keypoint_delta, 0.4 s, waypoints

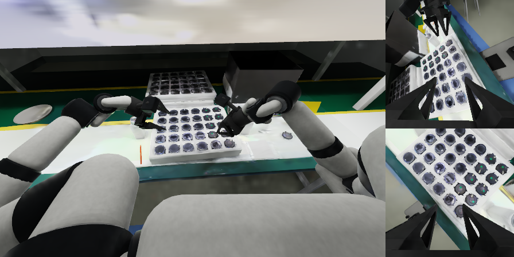R 121 393 382, -43 84 34, 61 0 79, 52. L -103 340 370, 77 63 13, -24 46 -85, 61. Base. Camera 568, 0 72 69, 100 0 0

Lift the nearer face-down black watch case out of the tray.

R500500500503500503497500496 L500500500501498504499502496 B521502498
